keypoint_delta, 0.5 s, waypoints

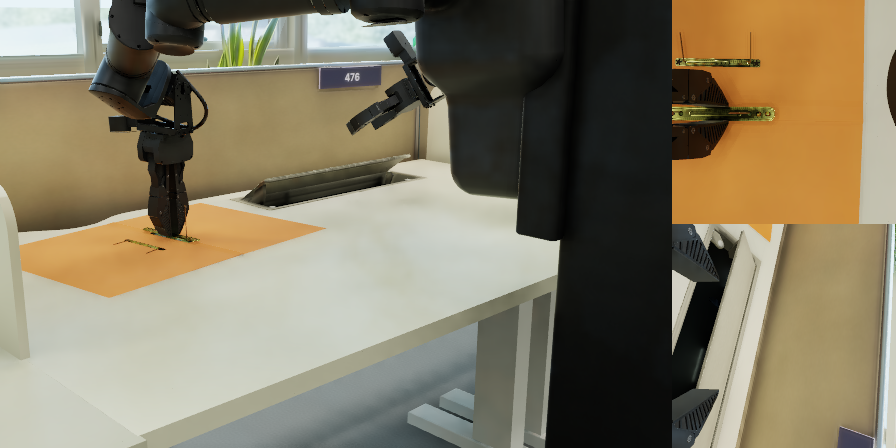R 44 248 1795, -72 58 39, 48 1 88, 108. L -296 368 1413, 0 100 0, 59 0 81, 16. Camera 389, 0 25 97, 100 0 0

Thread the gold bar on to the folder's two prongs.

L497500501491500487509500513
